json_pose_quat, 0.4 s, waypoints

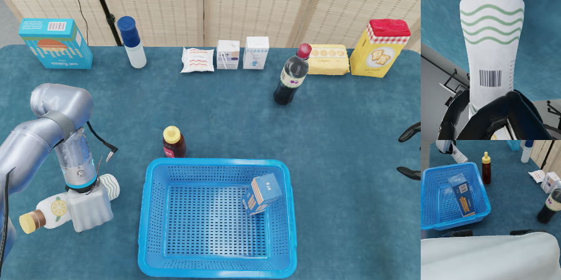R 410 -351 305, 19 76 -62, 97 -24 0, 52, tips -14 89 123, -27 132 142, -29 79 90, -40 82 72, -55 80 61. L 331 311 110, 15 77 -62, -82 -25 -51, 58, tips 17 87 125, 34 135 140, 32 78 86, 43 81 68, 57 78 58. Camera 214 4 832, 37 0 -93, 4 -100 2
{"right": {"position": [0.410, -0.351, 0.305], "rotation": [0.267, -0.710, -0.554, -0.343], "gripper": 0.052, "thumb": [-0.014, 0.089, 0.123], "index": [-0.027, 0.132, 0.142], "middle": [-0.029, 0.079, 0.090], "ring": [-0.040, 0.082, 0.072], "little": [-0.055, 0.080, 0.061]}, "left": {"position": [0.331, 0.311, 0.110], "rotation": [0.410, -0.778, 0.453, 0.145], "gripper": 0.058, "thumb": [0.017, 0.087, 0.125], "index": [0.034, 0.135, 0.140], "middle": [0.032, 0.078, 0.086], "ring": [0.043, 0.081, 0.068], "little": [0.057, 0.078, 0.058]}}

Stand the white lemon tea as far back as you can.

{"right": {"rotation": [0.266, -0.709, -0.555, -0.344], "gripper": 0.057, "thumb": [-0.013, 0.090, 0.123]}, "left": {"position": [0.329, 0.331, 0.138], "rotation": [0.550, -0.573, 0.573, 0.203], "gripper": 0.013, "thumb": [0.017, 0.087, 0.126]}}
